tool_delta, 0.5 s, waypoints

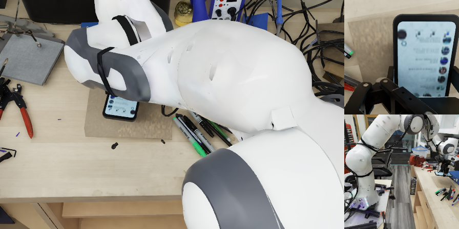R -70 764 519, -1 100 -1, -99 -1 13, 79. Camera 847, 5 85 52, 100 -6 0

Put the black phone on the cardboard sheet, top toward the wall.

R492496546501499481460
